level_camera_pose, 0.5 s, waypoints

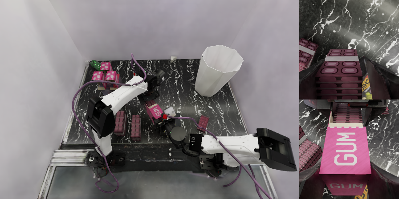R 30 662 298, -48 12 87, 87 0 49, 54. L -27 699 416, -17 92 35, 88 -1 47, 60. Camera 850, -2 86 51, 100 2 0
R507666325452512587587500549054 L493675354483592535588499547060

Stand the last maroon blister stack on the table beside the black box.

R508666325452512587588500548013 L493675352482593533588500548051
